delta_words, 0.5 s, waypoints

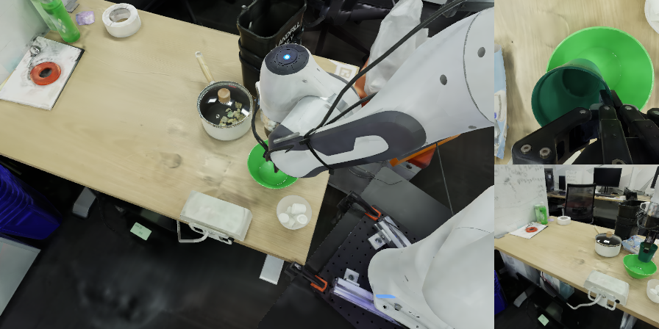R 79 710 389, 6 100 6, -49 8 -87, 4. Camera 865, 0 90 44, 100 1 0

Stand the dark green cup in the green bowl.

R left 20 down 1 near 15 tipaway 1 tipleft 1 close 4
